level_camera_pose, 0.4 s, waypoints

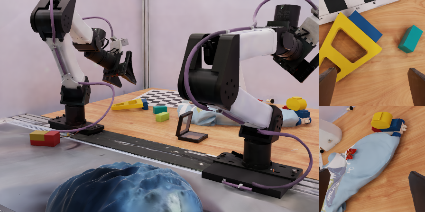R 368 131 1059, 57 20 80, 60 56 -57, 87. L -125 245 1442, 67 51 54, 71 -26 -65, 81. Camera 365, 0 23 97, 100 0 0
R592533515557520580560556443087 L469561611567551554571474435081

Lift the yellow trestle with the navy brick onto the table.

L464567619577561518525496403079
